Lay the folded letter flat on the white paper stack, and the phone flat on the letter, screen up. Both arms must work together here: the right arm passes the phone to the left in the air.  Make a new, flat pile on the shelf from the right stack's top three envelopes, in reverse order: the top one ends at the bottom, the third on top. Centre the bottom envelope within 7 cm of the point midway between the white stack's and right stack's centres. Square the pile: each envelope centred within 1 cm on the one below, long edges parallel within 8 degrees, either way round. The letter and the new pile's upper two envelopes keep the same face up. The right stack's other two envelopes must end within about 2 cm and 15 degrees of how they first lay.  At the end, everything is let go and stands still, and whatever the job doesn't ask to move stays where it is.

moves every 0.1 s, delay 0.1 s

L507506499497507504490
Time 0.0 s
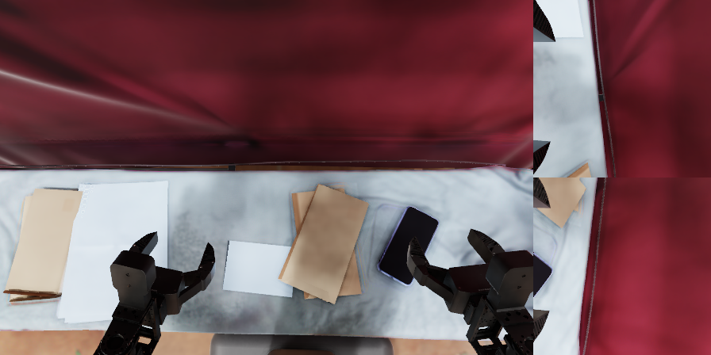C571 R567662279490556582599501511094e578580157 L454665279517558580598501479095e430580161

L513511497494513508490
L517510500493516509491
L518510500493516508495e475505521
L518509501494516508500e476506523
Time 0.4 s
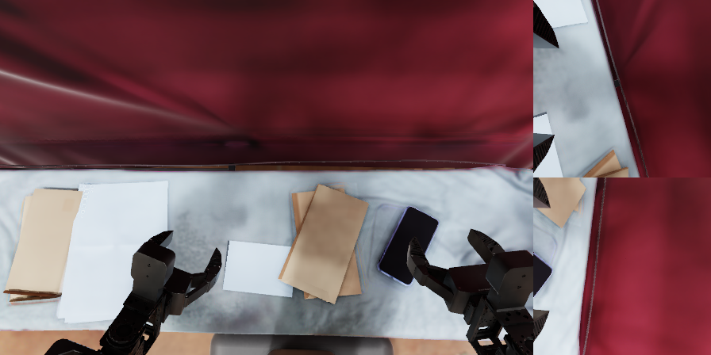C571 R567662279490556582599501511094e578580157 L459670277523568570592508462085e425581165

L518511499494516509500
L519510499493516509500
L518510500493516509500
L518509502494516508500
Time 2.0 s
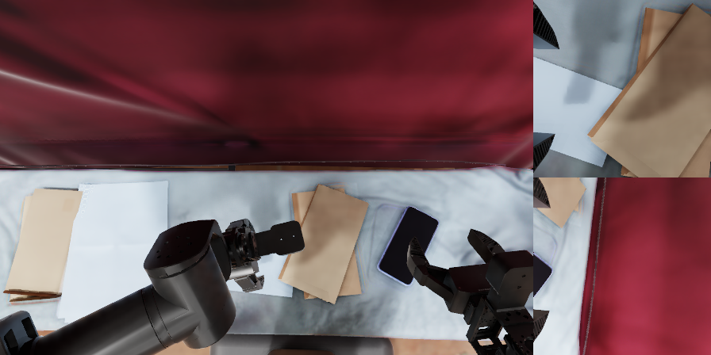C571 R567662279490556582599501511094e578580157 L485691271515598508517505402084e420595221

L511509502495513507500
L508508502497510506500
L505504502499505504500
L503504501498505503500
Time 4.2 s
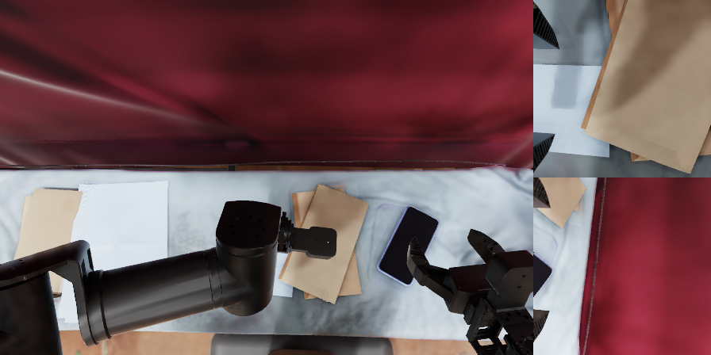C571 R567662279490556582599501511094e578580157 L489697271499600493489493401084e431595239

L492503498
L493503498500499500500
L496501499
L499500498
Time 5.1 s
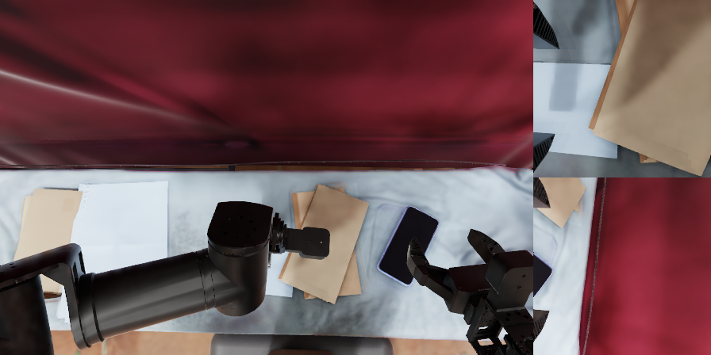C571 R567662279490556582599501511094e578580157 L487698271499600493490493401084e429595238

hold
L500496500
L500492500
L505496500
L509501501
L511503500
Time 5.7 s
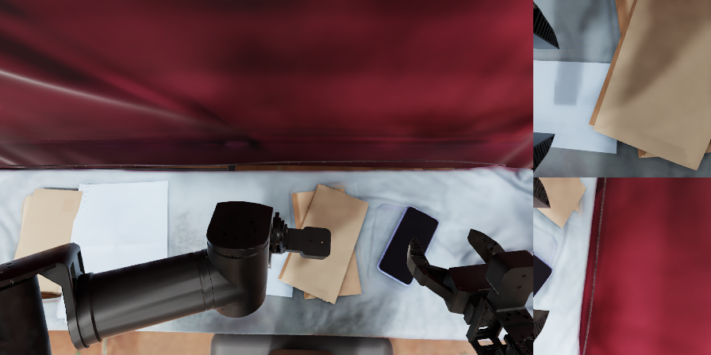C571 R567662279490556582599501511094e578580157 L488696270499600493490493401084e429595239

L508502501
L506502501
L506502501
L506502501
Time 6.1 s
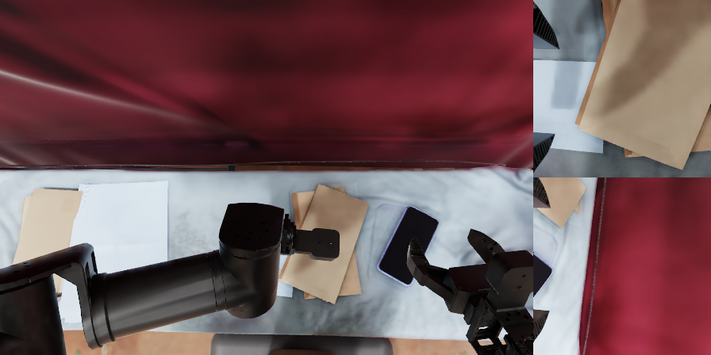C571 R567662279490556582599501511094e578580157 L491697270499600493490492401084e432595239

L507502501
L504502501
L501501501
hold
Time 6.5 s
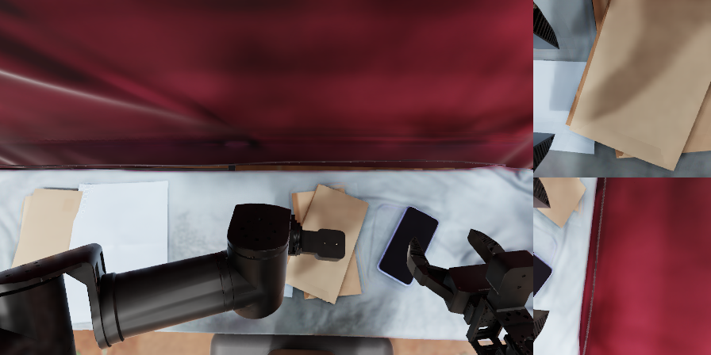C571 R567662279490556582599501511094e578580157 L493698270499600493490493401084e434596239

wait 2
L500503501
L500506501
L501504500
L501503499
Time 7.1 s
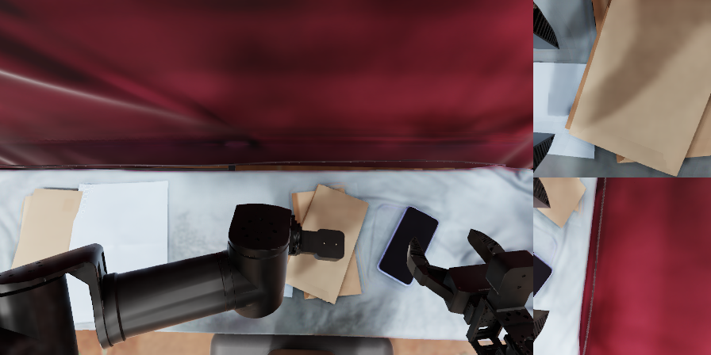C571 R567662279490556582599501511094e578580157 L493699270499600493490493401084e435596239

L501503500
L501503499
L501503499
L501503499
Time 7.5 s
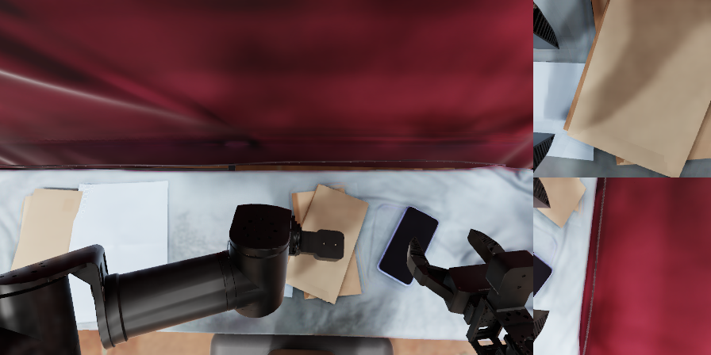C571 R567662279490556582599501511094e578580157 L493700270499600493490493401084e435596239

L500503500
L501503499
L501504499
L501504499
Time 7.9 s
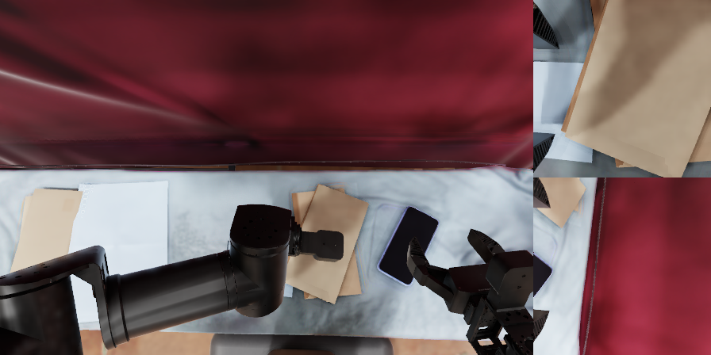C571 R567662279490556582599501511094e578580157 L493702270499600493489493401084e436597238

L500503500
L501503500
L501503499
L501503499
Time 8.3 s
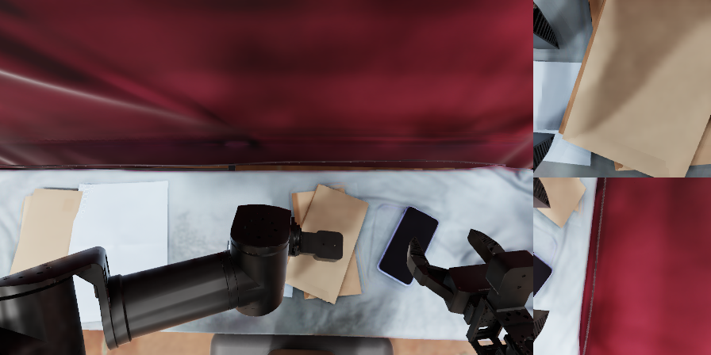C571 R567662279490556582599501511094e578580157 L493703270499600493490493401084e437597238

L501503499
L500500500
L500500500
hold
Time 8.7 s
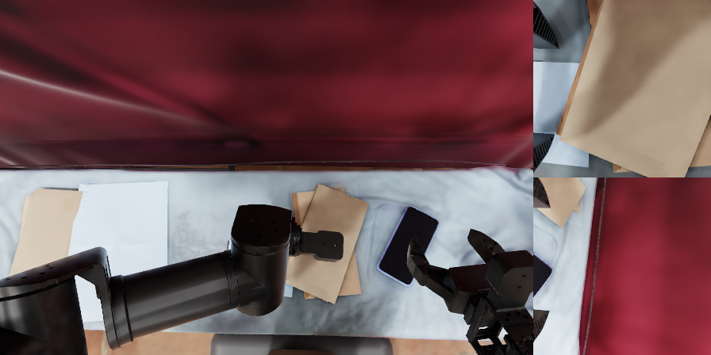C571 R567662279490556582599501511094e579580157 L493703270499600493490493401085e437597238

hold
L499500497
L498500494
Re520498504 L497500492
Re525497505 L497500492
L492500486
L488501480
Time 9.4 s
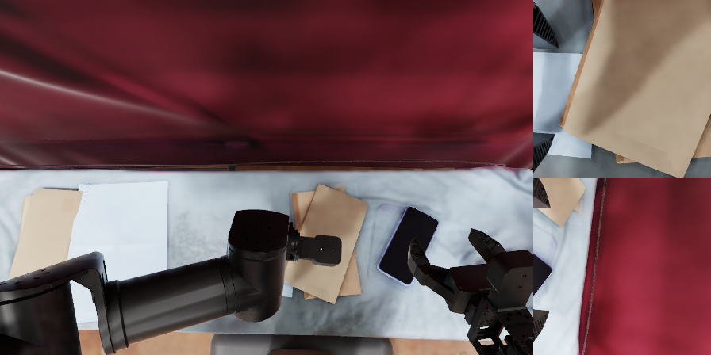C571 R567662279490556582599501511094e584580158 L492703268499600493490493401084e435597236

Re519498505 L486501476
Re523497506 L487500476
L486501477
L487501477
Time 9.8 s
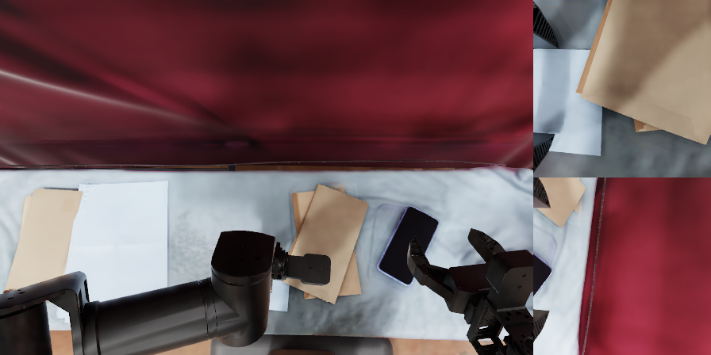C571 R567662279490556582599501512094e587579159 L487703259499600493490493401085e429597231

L486500476
L486500476
Re513498504 L486500477
Re513498504 L486500477
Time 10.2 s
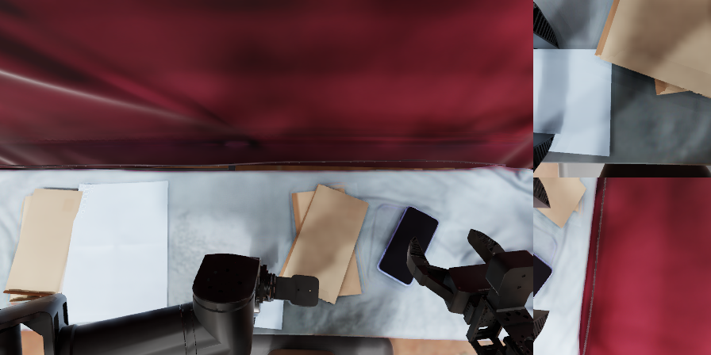C571 R567662279490556582599501511094e588579159 L481703251499600494490493401085e423596226

L485500477
L485501477
L489500482
L492499486
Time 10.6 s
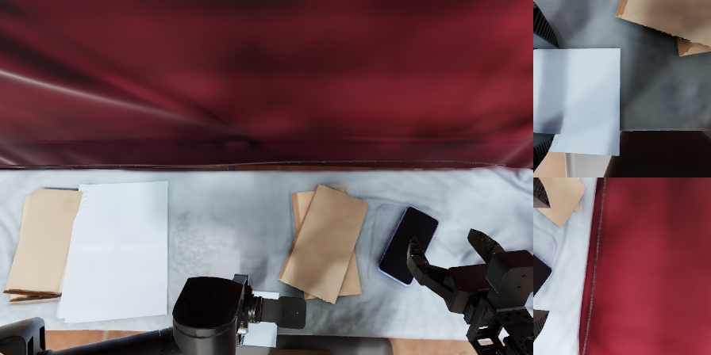C571 R567662279490556582599501511094e591579160 L476703243499600494489494401085e418594221

L496488492
L499477497
L498477494502501491461
L493482490504501483461
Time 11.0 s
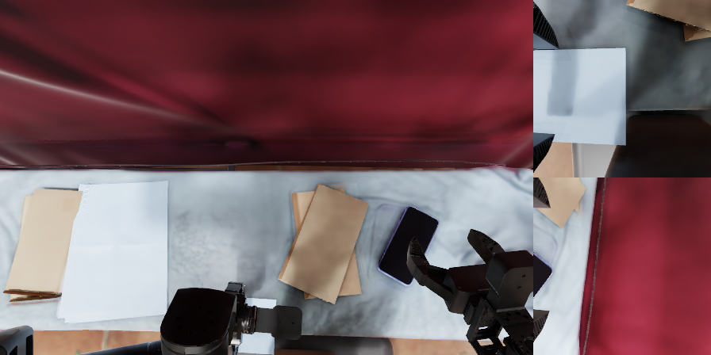C571 R567662279490556582599501511094e591579160 L475698239502600494489494401082e412591218

Re506499502 L484485483503499483467
Re506499502 L489485484503499482485
R499506498497503500495 L492487484503499481500
R498513496495508501495 L491490485503499482500
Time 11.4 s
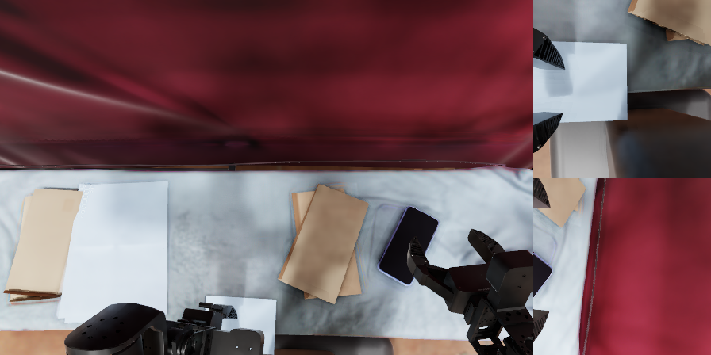C571 R567663279491557582599501510094e592579161 L472691234529596500489503401046e396578209

R495514497494509502500 L492494487509500489500
R496515497494509502500 L492498491514501496500
R497514497494509502500 L499498488516502499500
R496515496494509502500e498507508 L498500488517501501500
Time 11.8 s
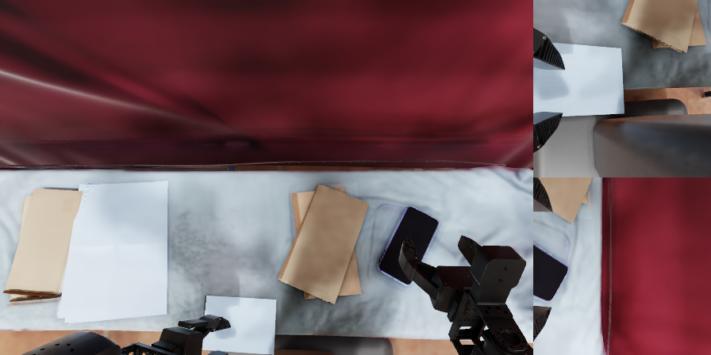C571 R566669277500563577600503497089e586582161 L470689232542590516490522403046e389570204

R497515496494509501500e502507510 L500500486517501501500
R496516496494507501500 L502501487517501500500
R496516495494508502500 L502502488517501500500
R497516495493509501500 L501503489517501501500
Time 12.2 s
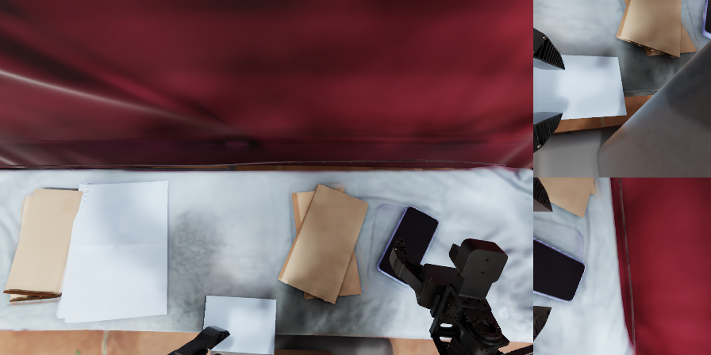C571 R565675276508570571599504484089e583585164 L470688229541582540488548413046e391571198

R497515495493509501500e500508512 L502503488517501501500
R497514497494509502500e505508514 L502503489517501501500
R497515497494507501500 L502504489517501501500
R496516496494508501500 L502504491518501502500
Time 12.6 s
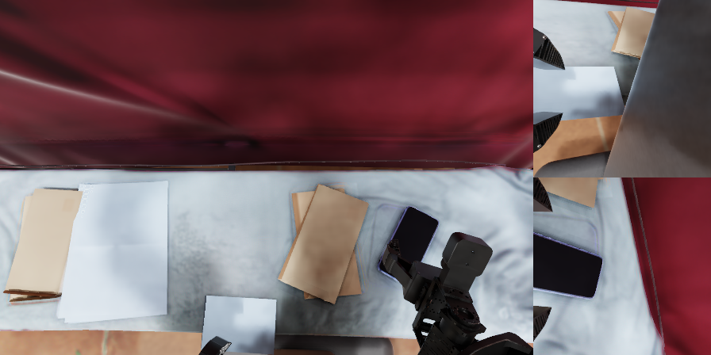C571 R564681274516577562596504471089e580589168 L471688227541568560487570430046e397576191

R497516495494509501500 L501505491518501502500
R498516495494509501500e503508515 L501505491518501501500
R499516495493509501500e508508517 L500506492518501501500
R498515497494507501500 L500506493517501502500
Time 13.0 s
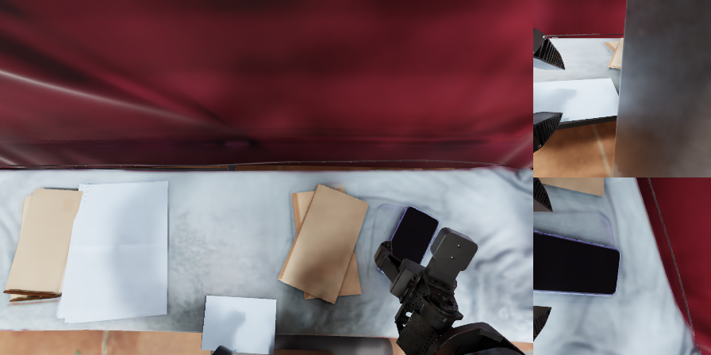C571 R563688271522582553590503458089e577592172 L472688225541549577485587452046e408583185

R497511498496506501500 L500512495510501502500
R499508497496504500500e507504511 L500516498504500501500
R501505497497503500500e515503511 L499514501
R501503500 L500512501
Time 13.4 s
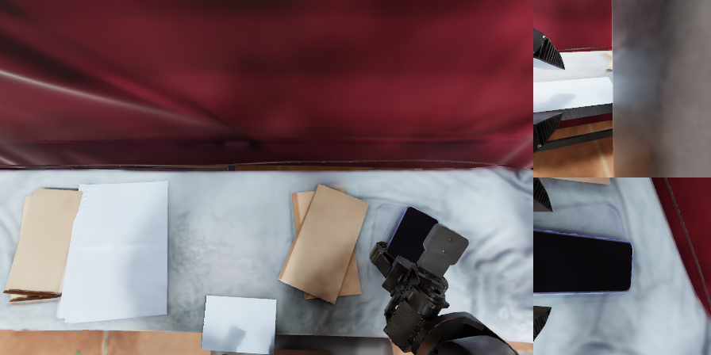C571 R562692271525585546587501450089e576594177 L472693223541540582484592464046e418589183

R499504498499501500500 L500509501502500500500
R501504498498502500500 L500507501
R501503498e512501509 L500508501
R501502499499502500500e516501510 L500507501
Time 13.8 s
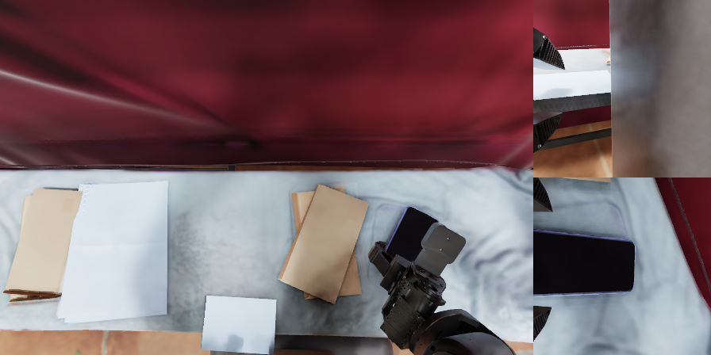C571 R561693270525586544586501448089e578595179 L472696222542538583484592465046e423592183

R501503499 L500507501
R499502498 L500505501501500501500
R502501498 L500502502
R502501498e506500503 L500500502
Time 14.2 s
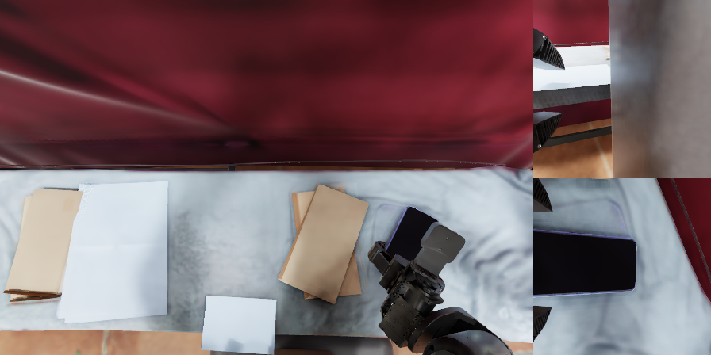C571 R561694270526586543585501447089e581595181 L472699222541538583483592466046e426593184

R501501498e506500503 L500500502
R502500499 L500500502
L500500502
hold
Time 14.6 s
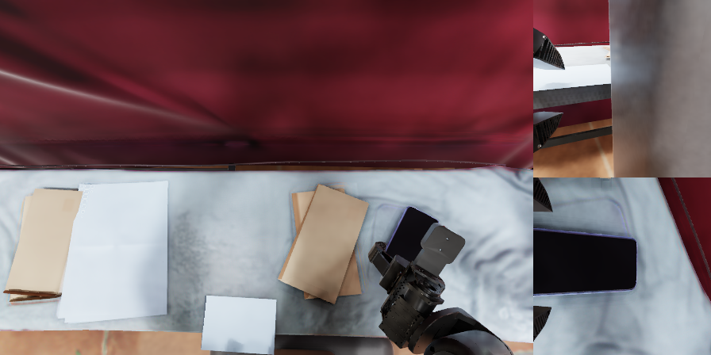C571 R561694270526586543585501447089e582595181 L472699222541538583483592466046e427593184

hold
hold
hold
hold
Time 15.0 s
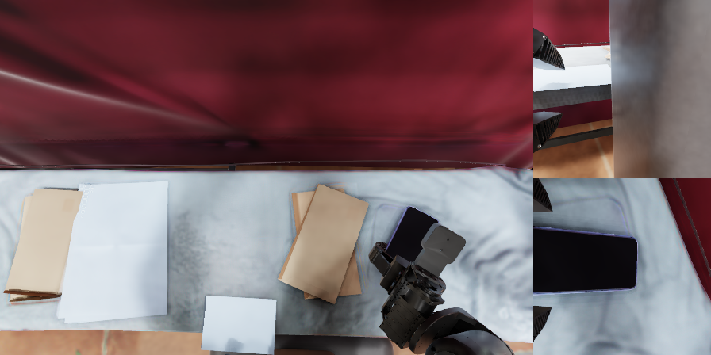C571 R562694270526586543585500447089e582595182 L472699222541538583483593466046e427593184

L504499508
L507499516
L508499522
L507500521
L504499513501500500460
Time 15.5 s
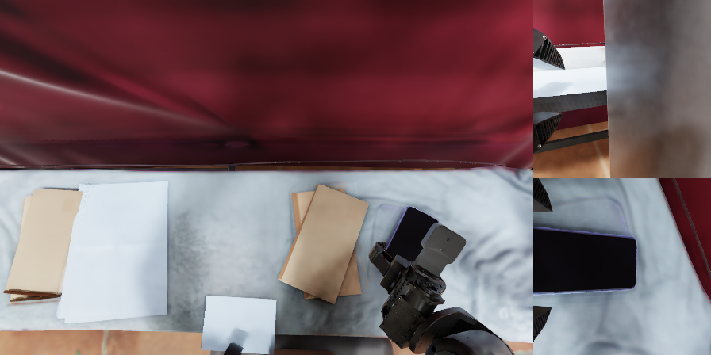C571 R562694270526586543585500447089e583595182 L475699228541538583483592466046e426594186

L500499504500500500460
L499499500500500500464
L499499499500500500484
L499501498499500500494
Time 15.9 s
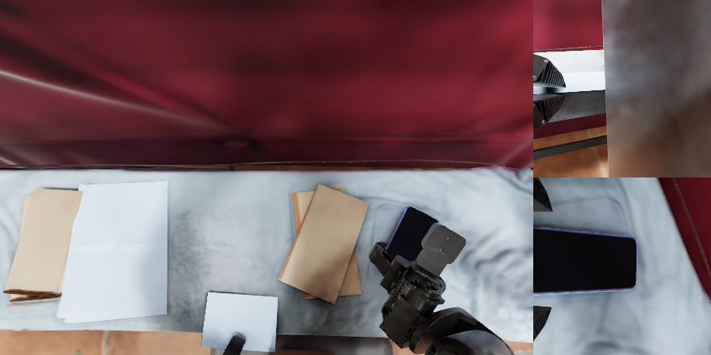C571 R562694270526586543585500447089e583595182 L476698231542537583484593467007e426594187

L499501498499500500494
L498499498499500500494
L498497498
L498484503
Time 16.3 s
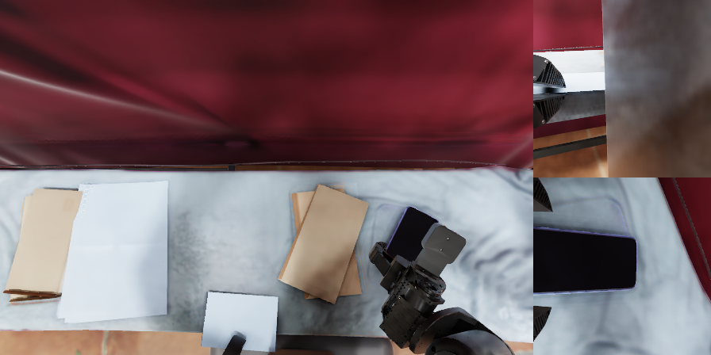C571 R562694270526586543585500447089e583595182 L476697231542537583484593467007e424593187

L498473507
L494468512
L492469516
L496480511
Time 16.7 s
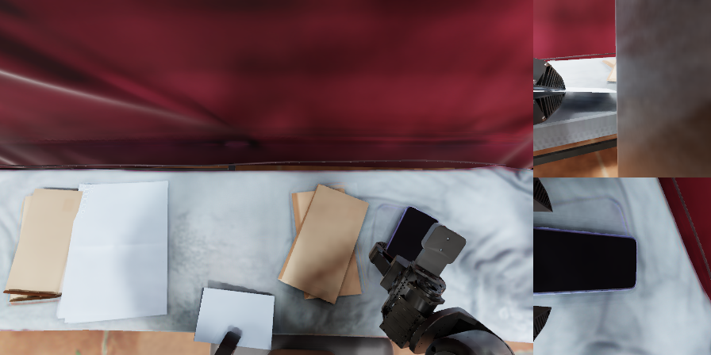C571 R562694270526586543585500447089e583595182 L474688234541539583483592466001e414588186

L501491504
L502497499
L502498500
L501498500
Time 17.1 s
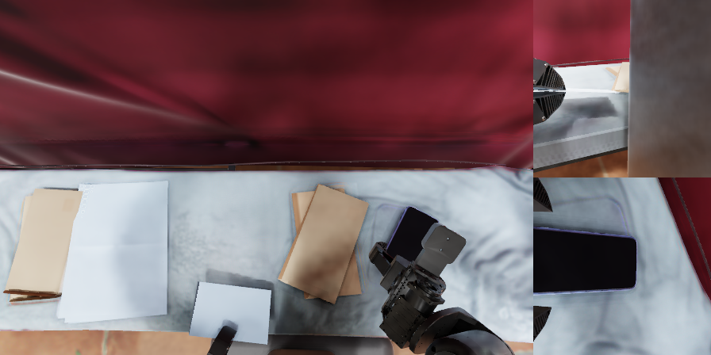C571 R562694270526586543585500447089e583595182 L473685236541538583483593466001e410586186

L501498500
L501498500
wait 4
R500506500 L487498508499497500500
R501512500 L474497516499493501500
R501515499 L468497520499492501500
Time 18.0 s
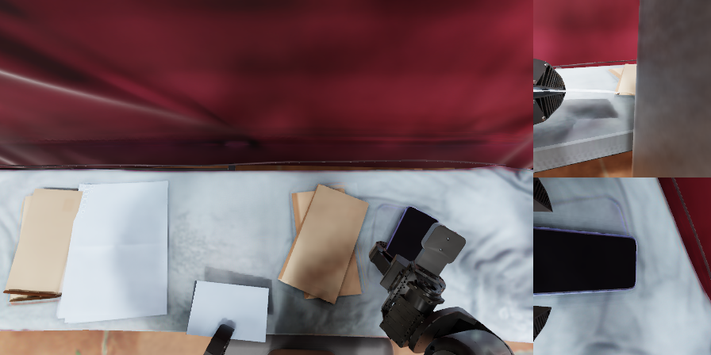C571 R562695270526586543585501447089e582595182 L470684238539538584485593465001e409585186

R501511498e504502509 L470496518499492500500
R500507499e507502509 L468496519498492501500
R500506499 L469496519498492501500
R499506499 L470496519499492500500
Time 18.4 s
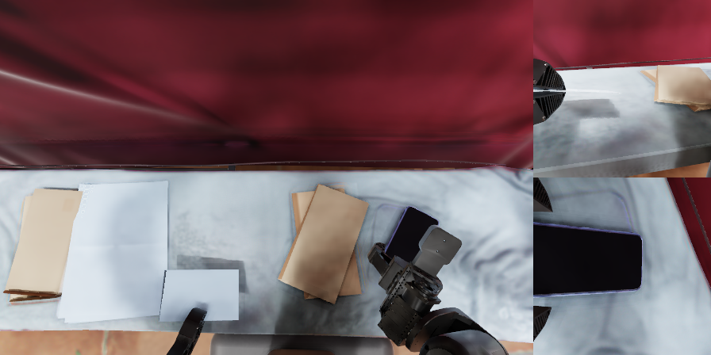C571 R562699270526586543585501447089e583596185 L457683246529540587488592462001e404581187

R500506499 L469497518499492500500
R500506500 L469497518499492500500
R499504499e505501506 L469496519499492500500
R499502499e507500506 L469496519498492501500
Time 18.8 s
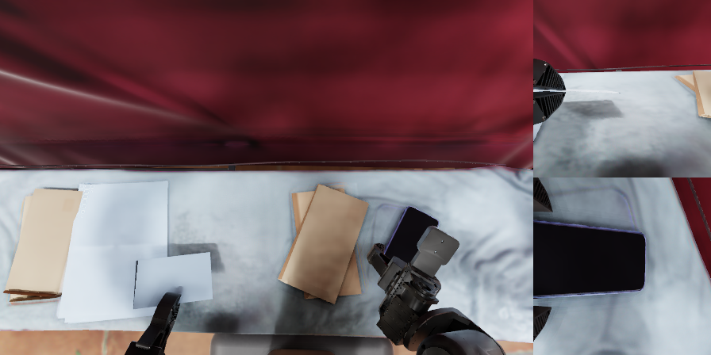C571 R562701270526586543585501447089e583597186 L444681253518542589493591459001e400578189

L469496519498492501500
R500501499499500500471 L470496519499492500500
R501501499499500500471 L469496519499492500500
R501500499499499500476 L469496519499493500500
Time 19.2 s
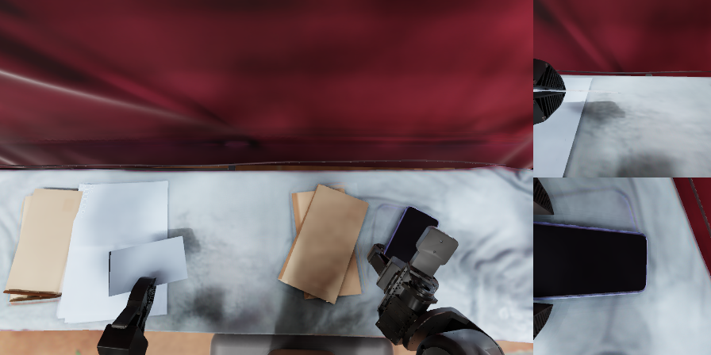C571 R562701270526587543585500447077e584597187 L430680262506544589498590456001e396574191

R501500499500500500484 L469496519498492501500
R500500500500500500484 L469497519498491501500
R500500500500500500484e505500505 L471496518499492500500
R500498500e507499504 L475508517499494500500
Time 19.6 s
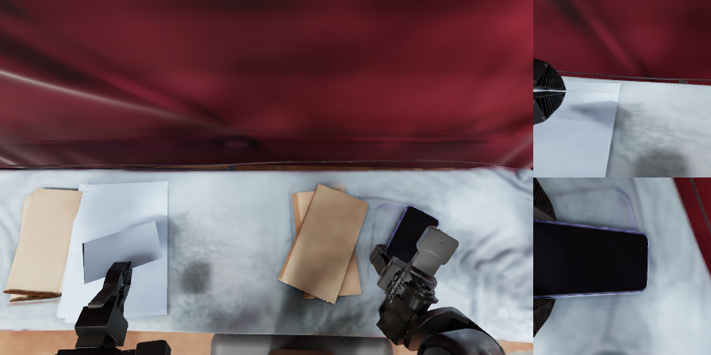C571 R562701270526587543585500447077e585596187 L418679268497546589502589454001e394573192

R500496500 L478520517499495500500
R499496501 L484518514500496501500
R494483501 L491508508
R491471501 L498504503
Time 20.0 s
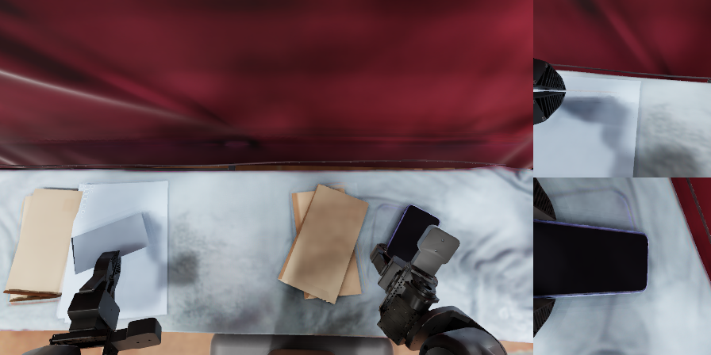C571 R562699270527587542585500447077e587596188 L411684273491547588504588453001e396576194

R487465503 L500504501
R487477502500492501490 L501505501500500499518
R487490502500484501490 L501507500500500499518
R488496502500482500490 L500511500500500500515
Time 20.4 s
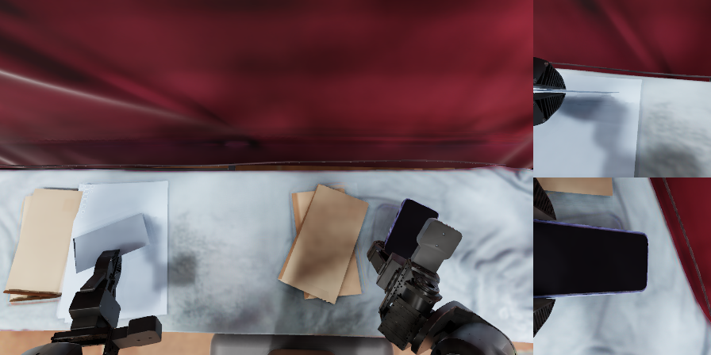C571 R558689270523587544589500454077e591594187 L411685274491547588505588454008e397577195

R485496505501481500490 L500514499500500501506
R481496505501481500490 L500515499
R479496505500481500490 L500516499
R477496506500481501490 L501511496492500499509
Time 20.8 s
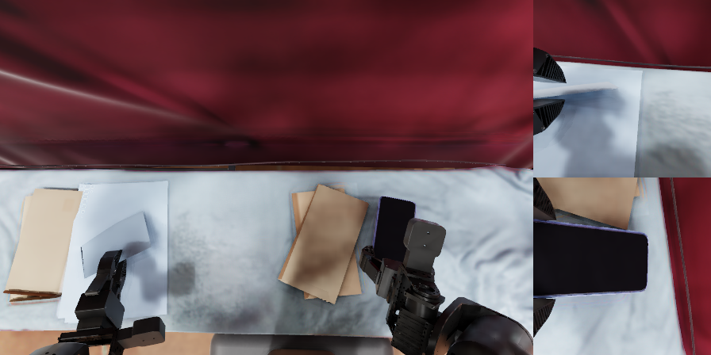C571 R552688271511587548598499480077e598592191 L411691273491547588504588454018e399580195

R479496507501481501490 L501506493483500498509
R479497505501481500490 L501500492482500498507
R478497505500481500490 L502499492482500498500
R478497505500481501490 L504498483482500498510
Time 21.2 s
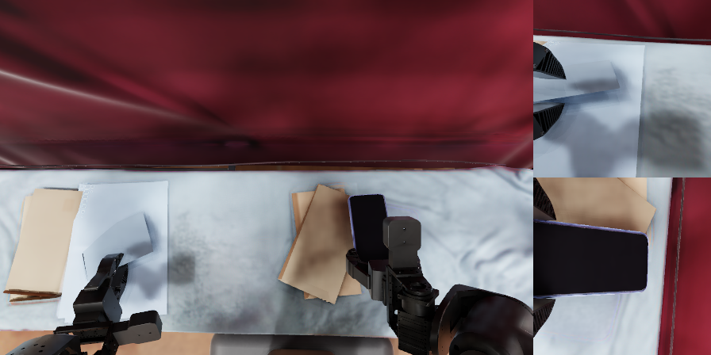C571 R543688273497587549600500508077e602591197 L411694270492566575506575435026e394575197

R479496506501481501490 L503496478483500498510
R481497504501483500490 L505484479489500499507
R482497504501485500490 L504470487
R485497504500488500490 L506472490
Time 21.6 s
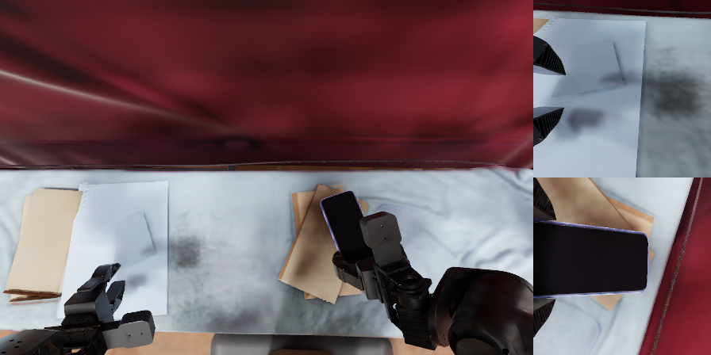C571 R535687274484587547594500533077e605591205 L412689263493579561508562422035e387565199

R484497504500486500490 L514482495496502496540
R480497504500482501490 L523488501493504493540
R480497504501482501490 L530491510492504492540
R482497505501483500490e498500517 L534495513491504491532
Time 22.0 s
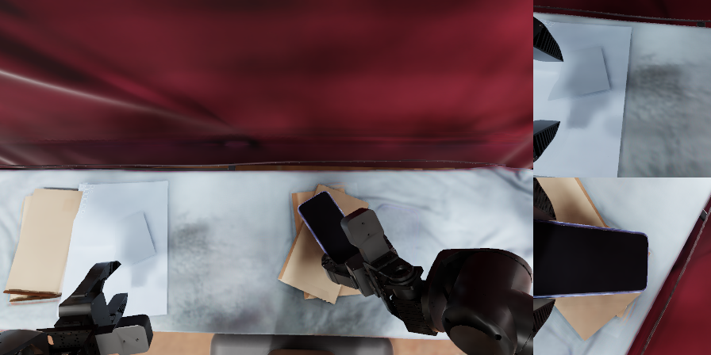C571 R527687275473587542584500554077e605591212 L418682260500583555508555417068e383558202

R489499502500489499490 L525496513495503494521
R487498503500489500490 L522496513495503495511
R483499502500485501490 L530497512492504492500
R487498503500489500490 L526496512494503493500
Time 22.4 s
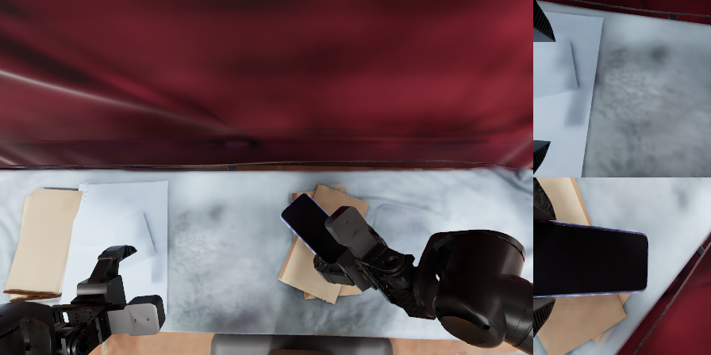C571 R522686276465587536572500570077e604591218 L430681264512589545509544411095e383558205

R487498503500488500490 L525497512494503494500
R483499502500484500490 L532497512492504492500
R487499503501489500490 L524497512495503494500
R487498503500489500490 L522498512494502494500
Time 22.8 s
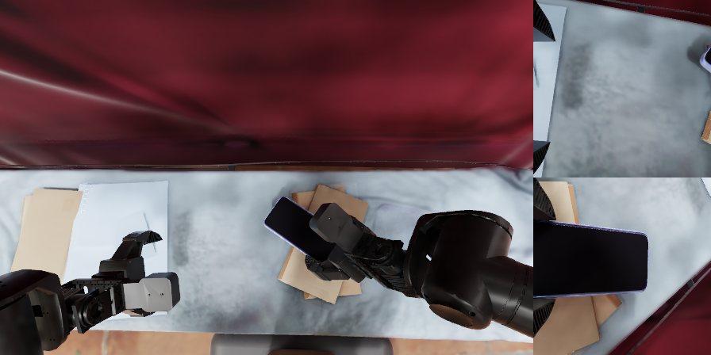C571 R516686277460587529558500582077e603590225 L441680268523591535507534406095e384561208

R484499501499485500490 L530499511491504492500
R487498504501488501490 L524497513495503494500
R488499503501488501490 L523498512494502495500
R485500500500485500490 L530499510491504493500
